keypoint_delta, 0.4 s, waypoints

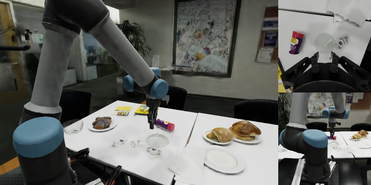R 67 410 786, 0 100 0, -33 0 -95, 47. Camera 512, -1 28 96, 100 2 0

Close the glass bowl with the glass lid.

R502503500499500496501500504
